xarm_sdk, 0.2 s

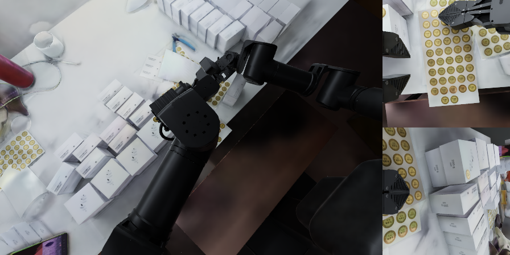R 557 51 23, 18 83 -53, 97 -25 -6, 0. L 444 127 136, -2 1 -100, -100 9 2, 27. Camera 341 207 763, 15 -15 -98, -70 -71 0
right.set_servo_cartesian([556.7, 50.8, 23.4, -173.9, -58.0, 70.4])
right.set_gripper_position(0)
left.set_servo_cartesian([443.6, 127.2, 135.7, 178.9, 0.6, -95.2])
left.set_gripper_position(214)

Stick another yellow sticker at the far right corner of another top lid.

right.set_servo_cartesian([555.8, 49.9, 21.5, -173.5, -57.7, 70.0])
left.set_servo_cartesian([386.8, 96.7, 138.5, 180.1, 0.3, -100.2])
left.set_gripper_position(211)
